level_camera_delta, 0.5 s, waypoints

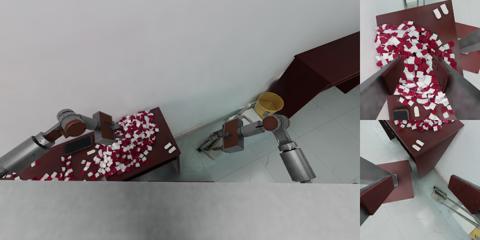R 185 775 324, -56 82 10, 18 1 98, 84. L -334 786 375, 37 91 19, 31 7 -95, 42. Base. Camera 974, 0 86 51, 100 1 0

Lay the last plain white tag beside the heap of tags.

R500500500500500500500 L360595489492495504501 B500500500
